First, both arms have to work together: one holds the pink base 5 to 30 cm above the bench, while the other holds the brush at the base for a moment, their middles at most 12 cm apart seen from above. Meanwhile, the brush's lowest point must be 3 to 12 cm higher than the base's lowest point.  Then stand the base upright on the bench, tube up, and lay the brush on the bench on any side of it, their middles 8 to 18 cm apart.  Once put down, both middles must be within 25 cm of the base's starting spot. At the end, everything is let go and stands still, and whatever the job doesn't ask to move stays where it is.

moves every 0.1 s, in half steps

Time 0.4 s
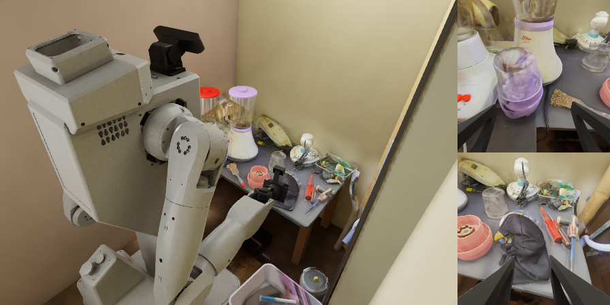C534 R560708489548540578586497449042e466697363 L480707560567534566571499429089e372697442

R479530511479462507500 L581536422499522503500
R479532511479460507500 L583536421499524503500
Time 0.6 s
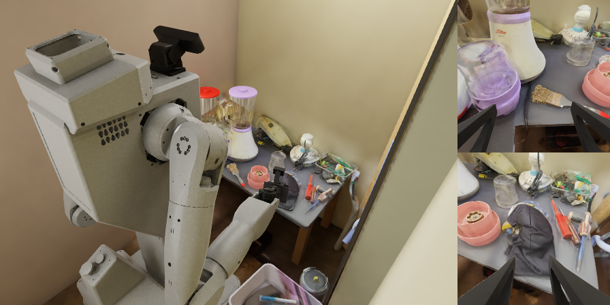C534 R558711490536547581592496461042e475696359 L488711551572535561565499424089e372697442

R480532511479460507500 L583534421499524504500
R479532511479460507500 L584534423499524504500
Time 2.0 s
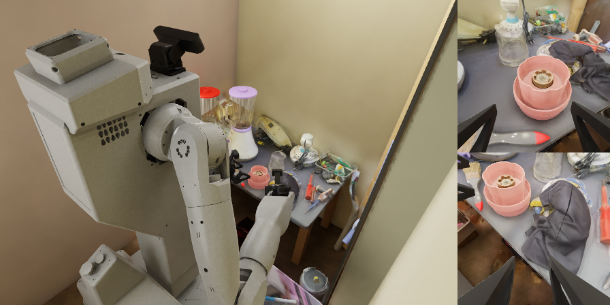C534 R553720493503564577600499497042e504692354 L524722533588537531534500406089e384704458

L498504494
hold
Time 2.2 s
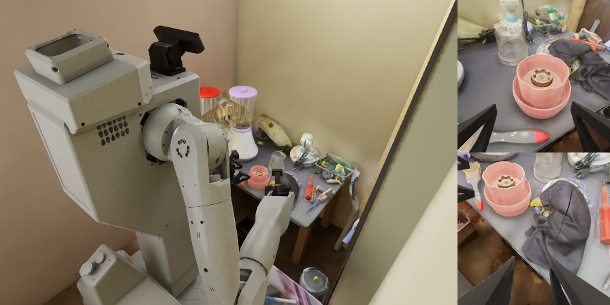C534 R553720493503564577600499497042e504692354 L524722533587537531533500406089e384704458

hold
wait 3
L519506500500502500500
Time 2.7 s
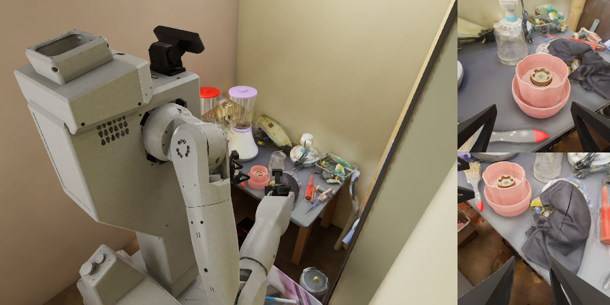C534 R553720493503564577600499497042e504692354 L524723532587537531533500406089e384704459

L540510499500504500500
L556508502499506498500
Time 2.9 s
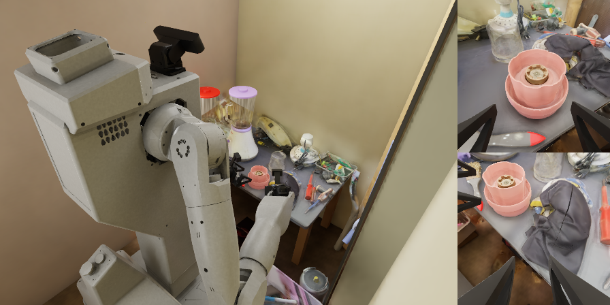C534 R553720493503564577600499497042e504692354 L528726531588539529531500405089e386704460

L557496512499506498500
L551494514501506497500
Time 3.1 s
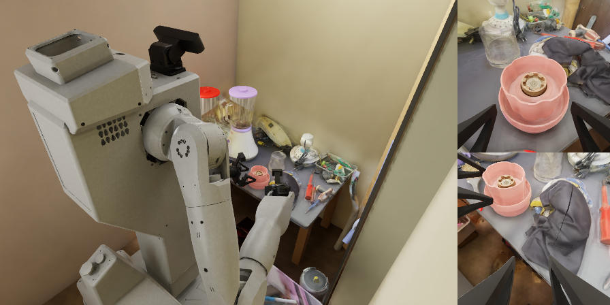C534 R553720493503564577600499497042e504692354 L533726532589538526529500404089e390705463

L531494511
L523498507
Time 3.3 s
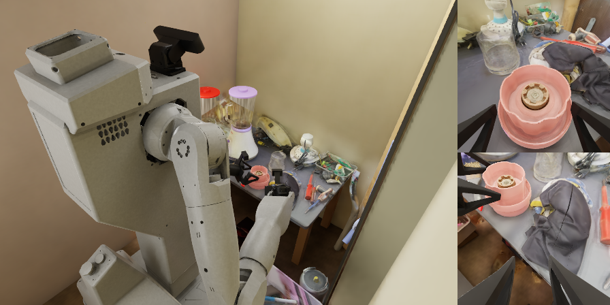C534 R553720493503564577600499497042e504692354 L536725534589537526528501404089e393706465

L523500505500502500500
L527500504
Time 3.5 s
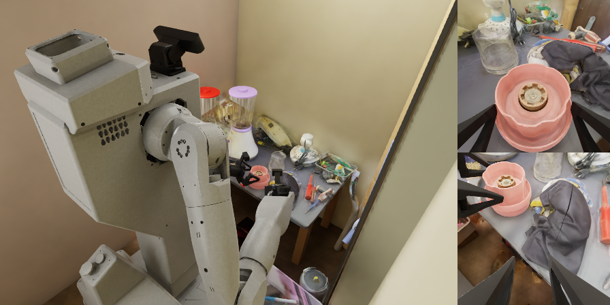C534 R553720493503564577600499497042e504692354 L537726533589538525527500404089e394706466

L521492506
L517492507499502498500
